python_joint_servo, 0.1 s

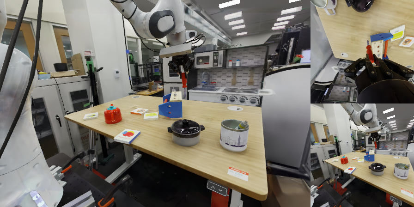R joints 13 9 -28 -118 19 148 -39, 650 -155 258, 39 1 -92, -15 99 -6, 24. Camera -24 -431 331, 79 55 -28, 55 -83 -8
arm.servo_j([0.232, 0.156, -0.495, -2.055, 0.331, 2.581, -0.673])
arm.gripper.move(0.024)

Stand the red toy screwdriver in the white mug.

arm.servo_j([0.176, 0.151, -0.570, -2.062, 0.189, 2.515, -0.714])
arm.gripper.move(0.000)
